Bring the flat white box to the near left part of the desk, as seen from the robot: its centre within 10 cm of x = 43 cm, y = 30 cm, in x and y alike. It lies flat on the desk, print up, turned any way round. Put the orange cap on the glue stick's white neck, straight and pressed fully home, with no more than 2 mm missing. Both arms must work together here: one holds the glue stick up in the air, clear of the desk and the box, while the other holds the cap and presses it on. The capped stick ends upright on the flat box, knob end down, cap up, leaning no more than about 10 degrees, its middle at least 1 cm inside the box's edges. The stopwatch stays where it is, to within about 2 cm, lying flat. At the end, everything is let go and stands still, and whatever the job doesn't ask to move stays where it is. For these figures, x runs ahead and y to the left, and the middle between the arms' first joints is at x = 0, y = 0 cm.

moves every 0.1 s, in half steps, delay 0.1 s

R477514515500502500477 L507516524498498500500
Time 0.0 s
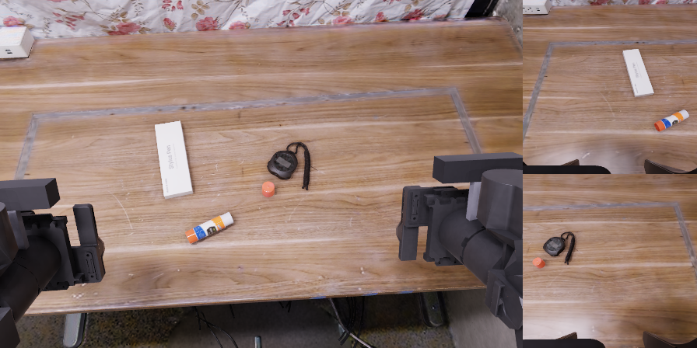C561 R557638303499571571600498504074 L430634294494567574600501507073

R457526530500504500477 L514530549
R440540543498508500489 L519546571496494500500
R440556551496512500509 L520558581494492500500
R447562554494518500500 L518558581496488500500
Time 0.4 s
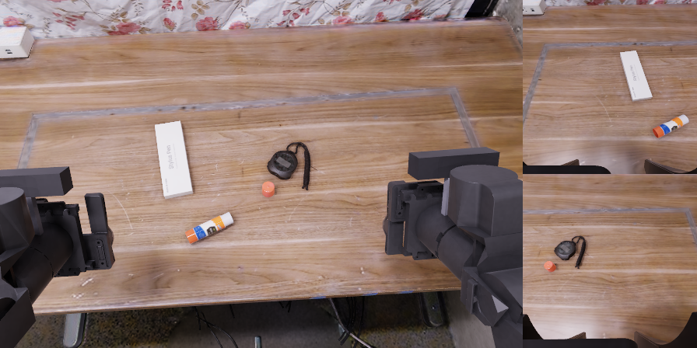C561 R547641307496570571600499507050 L433639302495568573600500506073

R452556552498520498500 L514550581498488500500
R449554554498520498500 L516546585500486500500
R447550556500520498500 L516546587500488500500
R445546558502520498500 L518550583500488500500
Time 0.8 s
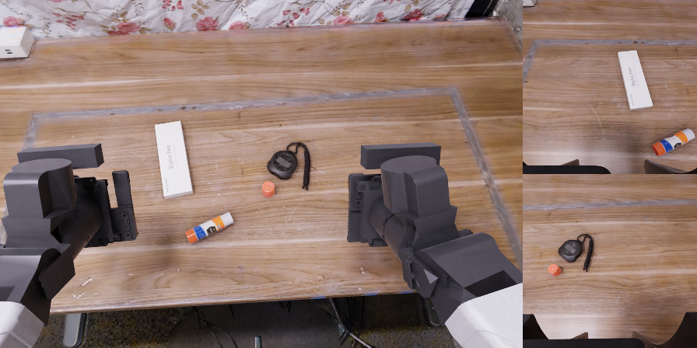C561 R537649314500572570600498502049 L437646314494569572600500509073

R445546558502520498500 L516554581498488500500
R445548558502518498500 L516558579496488500500
R447548556500518498500 L518558579496488500500
R447552554500518498500 L518560577496488500500
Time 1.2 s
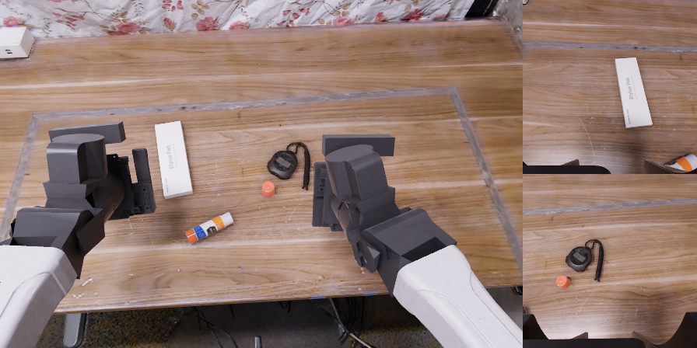C561 R528654321503571570600498498049 L439652325492570571599499512073

R444554551500518498500 L519562575496488502500
R444556549500516498500 L519564575496488502500
R444558547498516498500 L519566573494488502500
R446558548498516498500 L519568571492488502500
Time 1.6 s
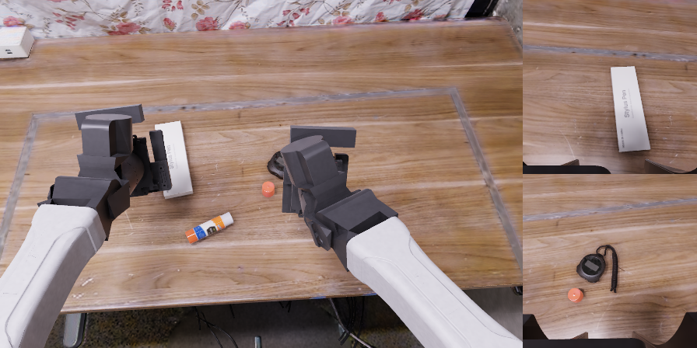C561 R516661330506571570600498493049 L443660339490570570599499515073

R450556546498516498500 L517568565492488502500
R467550528496514496500 L512560539490490502500
R475550521496514494500 L509562524488490501500
R481548515494512494500 L507562516486492503500
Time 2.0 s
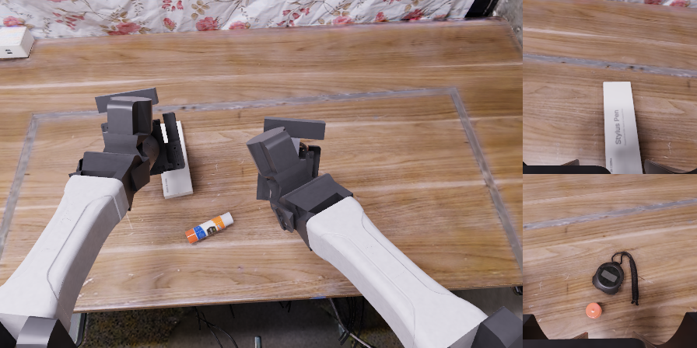C561 R507664337507570571599500489049 L446664350489569572598497518073

R483550513492512494500 L505562516484492503500
R486554507490510492500 L506566506482492503500
R492554500488508491500 L504568496480494503500
R498556494488508489500 L502568490480494505500
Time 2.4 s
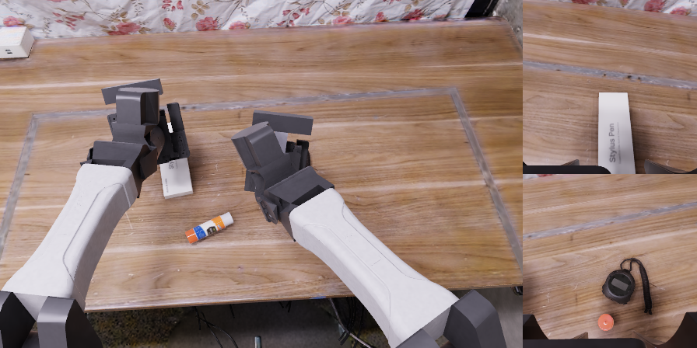C561 R502666341508568573599503487049 L447665357488567573598496520073

R500554492486506489500 L502566490480494505500
R500554492486506489500 L502564490480494505500
R500554494486506489500 L504564490480494503500
R500554490487506487500 L503566488480494503500
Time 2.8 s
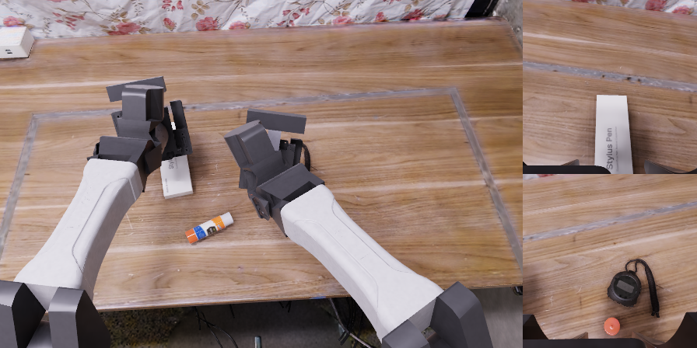C561 R501667343508568573599503486049 L448667359488568573598496521073

R505554486487506487500 L501564482480496505500
R509552482487506487500 L499562476480496505500
R513550483487506487500 L499558474480496505500
R515548483486506489500 L499556476480496505500
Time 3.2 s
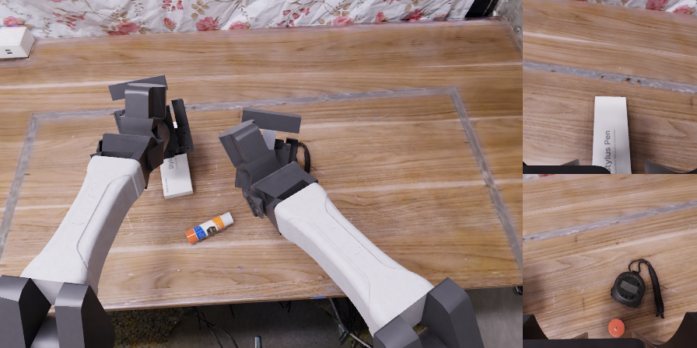C561 R499667343509568573599503485049 L448667360487568572598496521073

R515548485486504489500 L499556476482496505500
R513548485486504489500 L499556476482496505500
R513542485488504489500 L499554476482498503500
R509528488492502494500 L499542480486498503500
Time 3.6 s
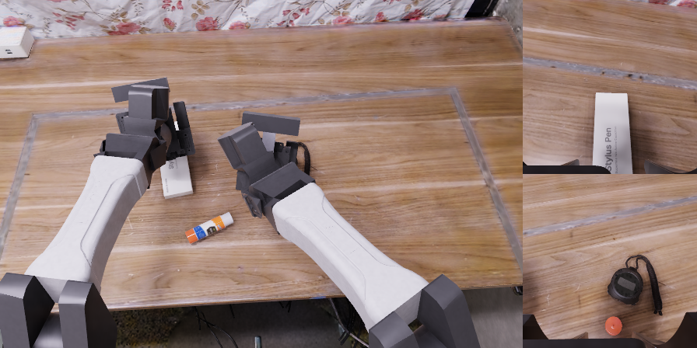C561 R501672342513571569599499484049 L449672359486571569598498522073

R504508494 L497522488492498502500
L496504496
L498496502
L500496502
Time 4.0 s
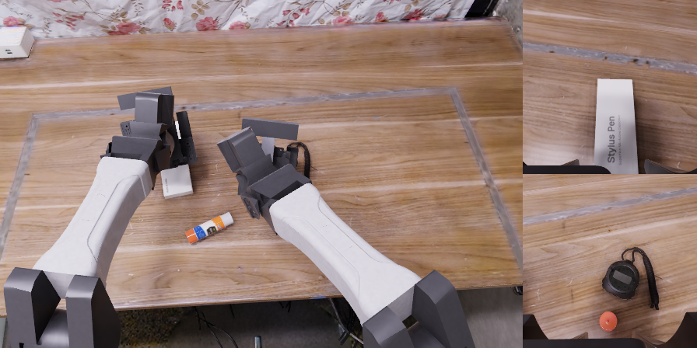C561 R501674341514572568599497483049 L448675357485574565597500523073

L500496502
L500496502
L500496502
L500496502
L500496502
L500496502
hold
L500496502
L500494502
L500492504
L500492504
R498496500 L500492504
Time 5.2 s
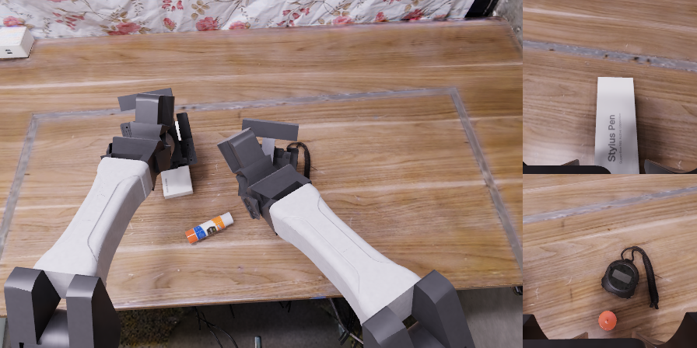C561 R502674341514572568599496483049 L448676357485575565597500523073

R498496502 L502492504
R498494502 L500492504
R496492504 L500490504
R496492504 L500490504
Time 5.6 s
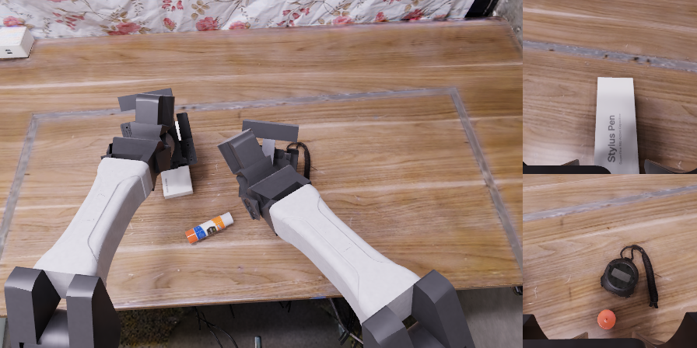C561 R502675341514572568599496483049 L448676357485574565597500523073

R496492504 L502492502
R498492502 L500492502
R498494502 L500492502
R498494502 L500492502
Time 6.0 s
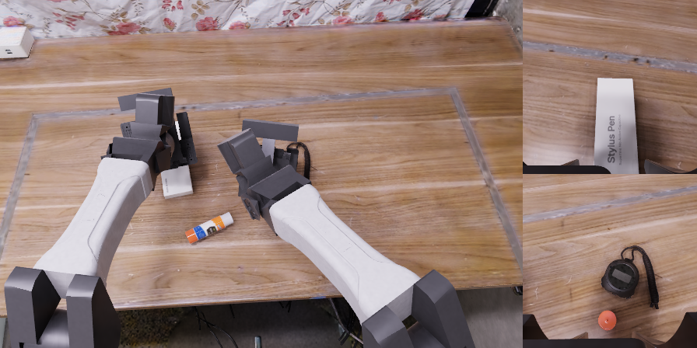C561 R501674341514572568599497483049 L448676357485574565597500523073

R499512512 L501508526
R501526520 L500520550
R501530520 L502522550
R503544520 L501562528494502500500
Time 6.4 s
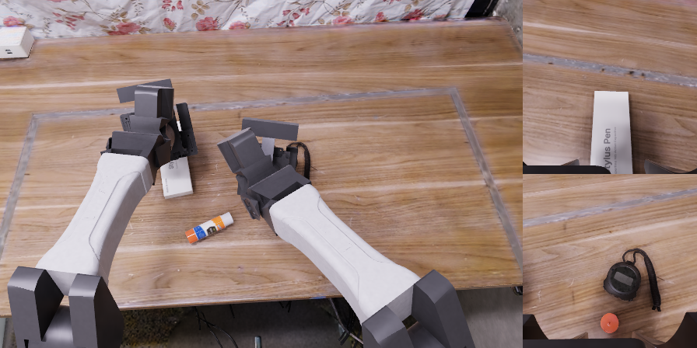C561 R501674342513571569599498483049 L449671363485569570597497523073

R503558518 L496600498482502503500
R507568518494500496500 L494610496482502503500
R509574514490500494500 L494606500484502501500
R512576511490500494500 L496582500488502501500
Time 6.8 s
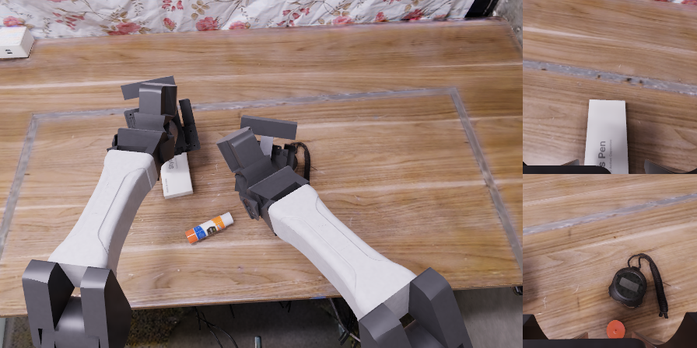C561 R499675345512569571599500483049 L449677365485570569597498523073

R514570507490500494500 L496560502492502502500
R514564509492500496500 L496550502494502500500
R514566505492500496500 L496550500492502500500
R516574503490500494500 L496552498492502502500
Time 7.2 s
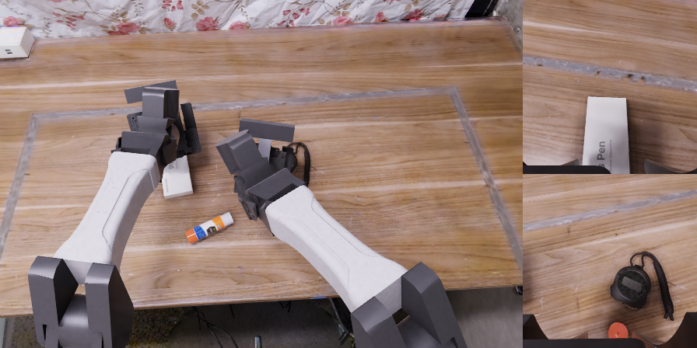C561 R499677345512569572599501483049 L449678366485570570597498523073

R518580499488500493500 L494552496490502502500
R520578499488500493500 L494548496490502502500
R520570499488500493500 L494536496492502500500
R518562499490500494500 L496512498
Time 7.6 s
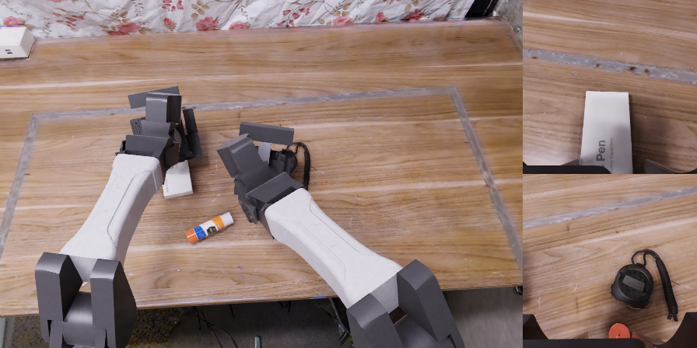C561 R499680346512569572599500483049 L449686365485573567597500523073

R518558501490500494500 L498490502
R518558499488500493500 L502484502
R518556497488500493500 L504484502
R516550497488500493500 L504484502
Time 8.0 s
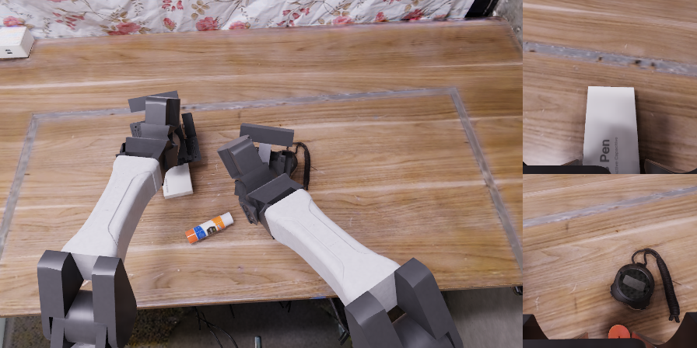C561 R500684346512570571599499483049 L448687366485573566597499523073

R512532497492500496500 L504486500
R504510496 L502490498
L502494496
R498496498 L502494496
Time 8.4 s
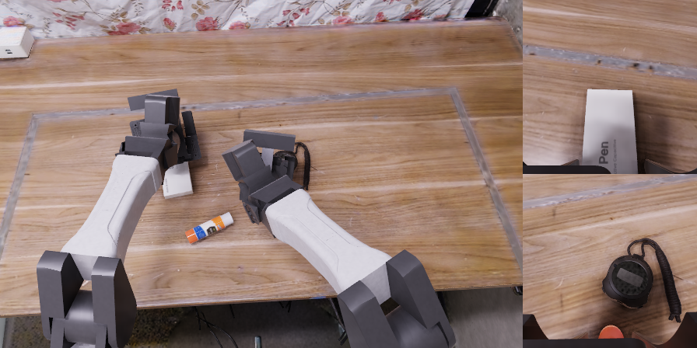C561 R501688346514571569599497483049 L448686366485573567597499523073

R498496498 L502494496
R498496498 L502494496
R500496498 L502494496
R498496498 L502494496
R500496498 L502494496
R500496498 L500494498
R498496500 L500494498
R498496500 L500494498
R498494502 L500494500
